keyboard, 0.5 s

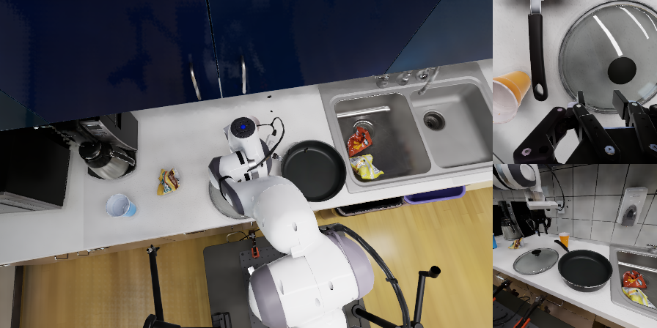R -10 1049 345, 0 100 4, -31 3 -95, 43. Camera 1221, 0 95 31, 100 0 0

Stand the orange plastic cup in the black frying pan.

> d8 f1 w53 x5
